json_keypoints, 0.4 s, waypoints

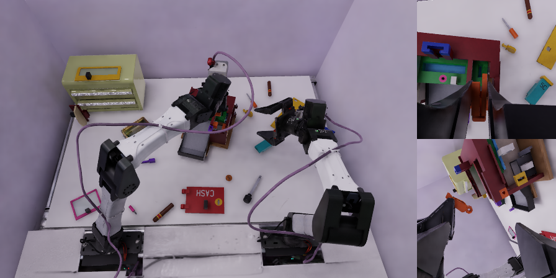R 350 -213 216, 67 56 -49, -48 -18 -86, 87. L 427 -75 246, 82 -27 -50, -25 -96 12, 19. Camera -156 -6 958, 51 -3 -86, -4 -100 1
{"right": {"points": [269.6, -280.5, 275.6, 375.3, -203.7, 262.2, 324.0, -223.2, 170.7]}, "left": {"points": [328.9, -41.8, 306.1, 422.5, -93.6, 248.4, 432.2, -55.8, 243.5]}}

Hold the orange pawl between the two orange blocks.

{"right": {"points": [274.7, -280.4, 282.9, 379.5, -202.2, 270.3, 328.0, -221.0, 178.6]}, "left": {"points": [334.3, -61.1, 278.8, 428.0, -100.4, 214.1, 433.6, -81.2, 213.8]}}
